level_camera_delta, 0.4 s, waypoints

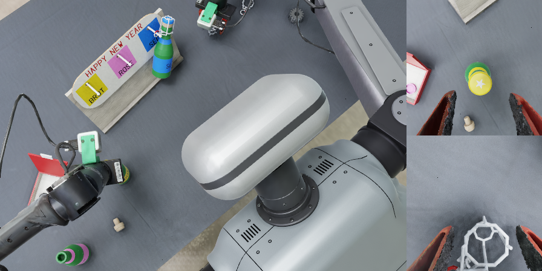R 27 1029 590, -14 94 -32, -91 1 42, 53. L -226 857 135, -6 93 37, 99 0 15, 46. Camera 1064, 0 97 24, 100 0 0

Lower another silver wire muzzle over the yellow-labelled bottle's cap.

R500502501500500500496 L500500500500500500499
